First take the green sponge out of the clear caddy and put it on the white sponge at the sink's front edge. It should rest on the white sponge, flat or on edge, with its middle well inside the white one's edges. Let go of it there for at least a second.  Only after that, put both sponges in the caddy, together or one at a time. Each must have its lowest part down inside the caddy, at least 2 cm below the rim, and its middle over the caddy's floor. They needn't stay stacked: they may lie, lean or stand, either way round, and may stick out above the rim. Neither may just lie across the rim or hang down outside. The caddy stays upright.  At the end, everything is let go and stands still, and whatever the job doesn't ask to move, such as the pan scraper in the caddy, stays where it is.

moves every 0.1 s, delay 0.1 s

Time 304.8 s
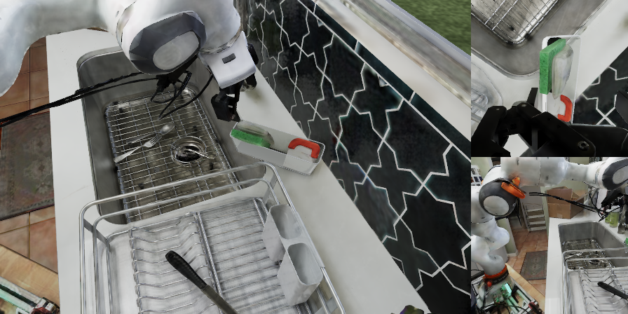C550 R506624393525593526539466585088e384566318

done
